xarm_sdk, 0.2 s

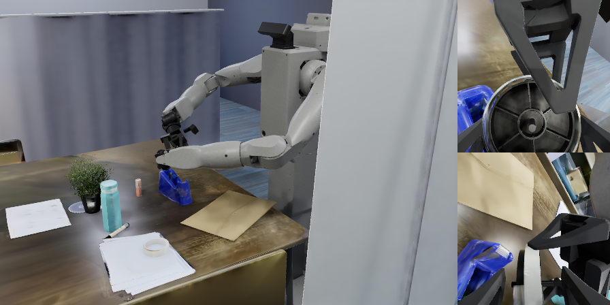R 493 -193 218, 19 85 -49, 58 31 75, 51. L 520 -179 201, -66 -68 -32, -75 57 34, 81. Base. Head 0 58. Camera 1379 1458 895, -53 -77 -34, -82 57 0
right.set_servo_cartesian([492.7, -193.1, 217.9, 123.0, -25.8, 151.9])
right.set_gripper_position(483)
left.set_servo_cartesian([520.1, -179.1, 200.8, 133.4, -62.4, -83.7])
left.set_gripper_position(767)
base.move(0.0, 0.0, 0.0)
head.move(0.0, 58.3)

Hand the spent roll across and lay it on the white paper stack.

right.set_servo_cartesian([490.3, -216.9, 230.8, 123.4, -25.9, 151.3])
right.set_gripper_position(487)
left.set_servo_cartesian([518.7, -177.3, 201.8, 132.4, -62.4, -83.5])
left.set_gripper_position(626)
head.move(0.0, 58.4)
